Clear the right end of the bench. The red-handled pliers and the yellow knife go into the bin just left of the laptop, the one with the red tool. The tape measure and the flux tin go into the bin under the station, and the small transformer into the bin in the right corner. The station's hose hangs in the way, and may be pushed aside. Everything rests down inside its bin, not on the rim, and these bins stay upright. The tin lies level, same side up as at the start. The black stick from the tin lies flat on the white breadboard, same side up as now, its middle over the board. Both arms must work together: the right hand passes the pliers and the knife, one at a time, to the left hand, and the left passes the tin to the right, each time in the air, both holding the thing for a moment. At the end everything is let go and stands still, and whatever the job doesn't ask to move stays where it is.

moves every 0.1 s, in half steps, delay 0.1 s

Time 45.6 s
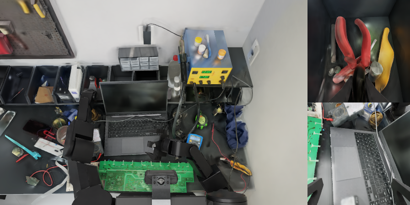C561 R490759339424554534515463592096e583768285 L412787429502576565600500498016e410730322

L500502500500500500515
L500502500500500500515
L498502499500500500513
L499504497
L499504497
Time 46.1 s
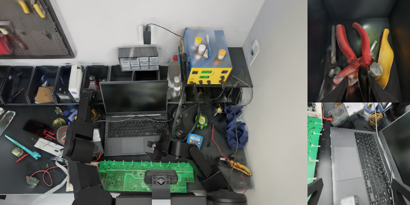C561 R490759339424554534515463592096e583768285 L412787429502576565600500497029e410730322

L499506497
L499506497
L498484495504500500500
L498464492511500501500
L498444483516502500500
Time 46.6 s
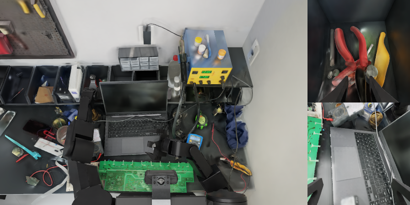C561 R490759339424554534515463592096e583768285 L414783431502574568600500496029e409731321

L477452464514498499500
L471456441516496500500
L485456425514496499500
L499458408513502498500
